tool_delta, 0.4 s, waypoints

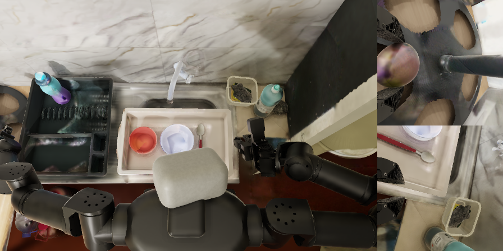R 198 1030 286, -14 83 53, 97 1 24, 21. L -894 1195 336, -65 69 32, 45 1 89, 72. Camera 1215, -1 95 31, 100 1 0

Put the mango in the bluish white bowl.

R499510493500502500502 L500500500500500500493
